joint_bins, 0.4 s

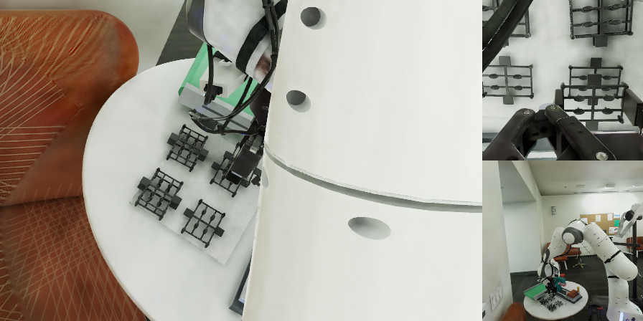R joints 9 36 -35 -124 37 150 74, 485 -272 54, 1 -2 -100, 78 -63 2, 62. Camera 0 197 702, 52 -50 -69, -30 -86 40

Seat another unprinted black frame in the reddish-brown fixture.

150 96 104 93 109 135 135 62
